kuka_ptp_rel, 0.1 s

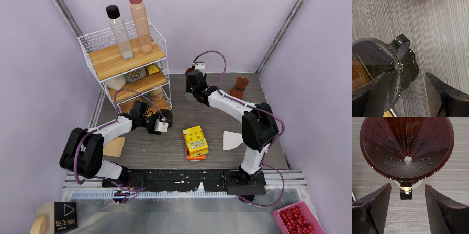R joints 33 108 82 -7 29 17, 475 -78 180, 88 0 -47, 0 -100 1, 50. L joints -20 85 42 -16 39 78, 279 114 75, 15 -73 -66, -91 16 -39, 50. Camera -112 15 855, 49 2 -87, -1 -100 -3

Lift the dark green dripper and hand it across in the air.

R: PTP_REL {A1 0.24, A2 -1.03, A3 1.16, A4 -2.40, A5 0.19, A6 0.16}
R: GRIP(49.8)
L: PTP_REL {A1 -0.01, A2 -0.06, A3 -0.04, A4 0.11, A5 -0.09, A6 -0.09}
L: GRIP(49.7)
